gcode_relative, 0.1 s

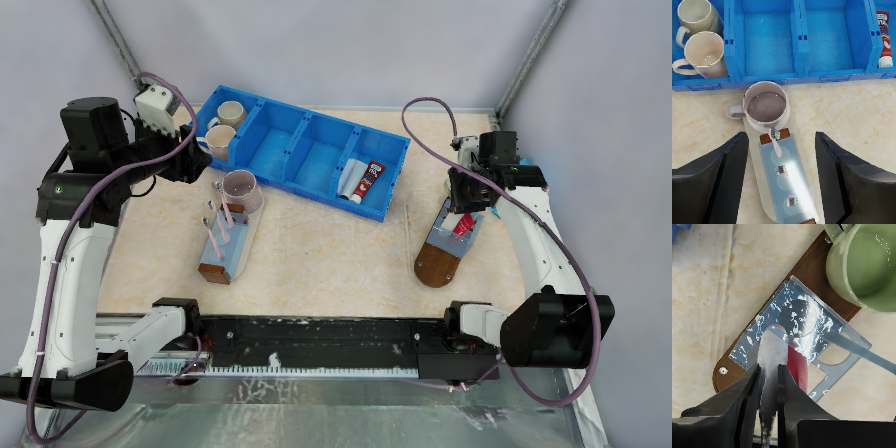R 265 -303 173, 52 8 -85, 16 -99 1, 14. L 264 245 346, 82 -37 -43, -40 -92 1, 48. Camera -184 -14 874, 49 -1 -87, 1 -100 2

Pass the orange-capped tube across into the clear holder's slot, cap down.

T1 G91 G1 X-2.0 Y0.2 Z-5.1 A0.0 B0.3 C0.0 S0.0
T2 G91 G1 X0.0 Y0.0 Z0.0 A0.0 B0.0 C0.0 S48.1
